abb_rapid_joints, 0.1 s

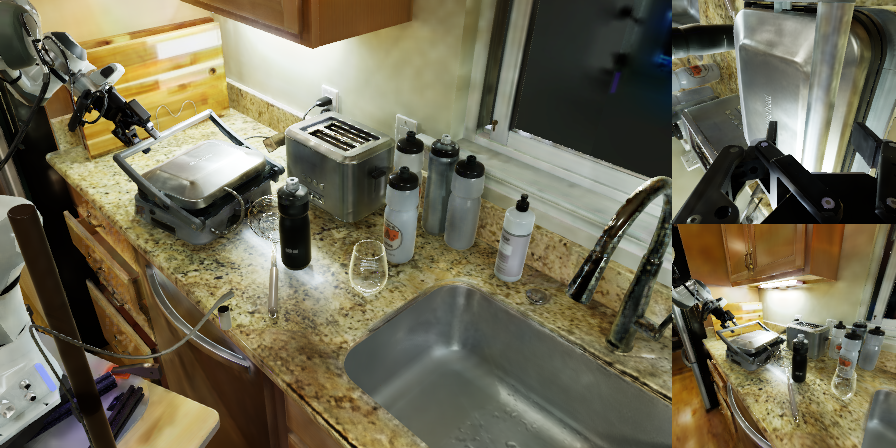R joints 32 35 0 -89 -42 96 52, 598 171 188, 7 -75 -66, 9 67 -74, 66. Camera -360 -796 830, 74 35 -57, 43 -90 0
MoveAbsJ [31.8,34.8,0.3,-89.4,-42.4,95.6,51.7], vmax, fine, tool0;
g_MoveTo 65.7;

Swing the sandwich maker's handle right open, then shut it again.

MoveAbsJ [31.7,35.2,0.3,-88.8,-42.3,95.5,51.7], vmax, fine, tool0;
g_MoveTo 66.1;
